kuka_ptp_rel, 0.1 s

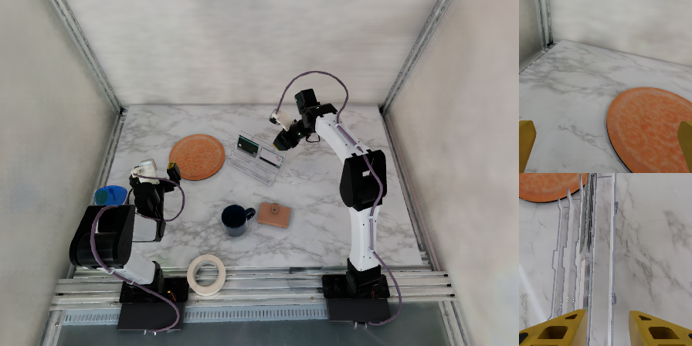R joints 18 125 111 -52 -28 -35, 468 -82 136, 20 55 -81, 85 -51 -13, 26. L joints 1 89 12 67 -9 -9, 370 330 128, 97 15 -17, 18 -97 14, 93. Camera -160 16 970, 51 -3 -86, -2 -100 2

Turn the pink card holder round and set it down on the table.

R: PTP_REL {A1 0.39, A2 -2.29, A3 -3.16, A4 0.35, A5 0.28, A6 -0.98}
R: GRIP(69.1)
